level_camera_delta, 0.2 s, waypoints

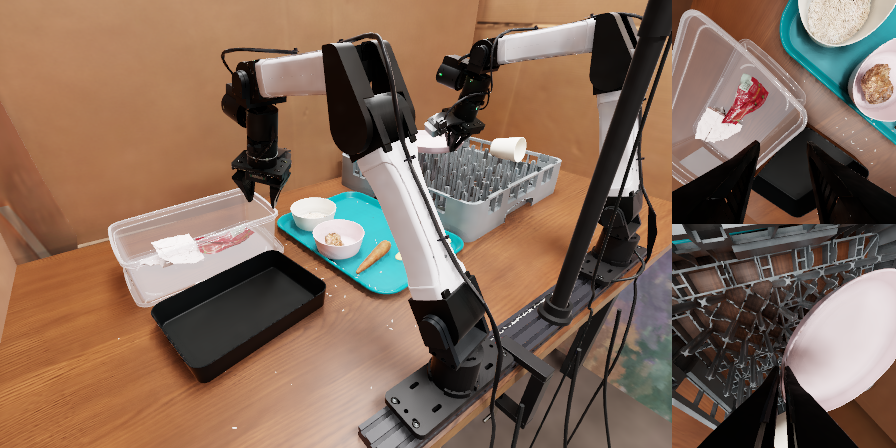R 315 300 938, -10 96 28, -41 -29 86, 3. L -157 322 663, -13 98 14, 97 16 -20, 50. Camera 475, 0 50 87, 100 1 0

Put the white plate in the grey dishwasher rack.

R500507503497498498497 L533485505501483496501
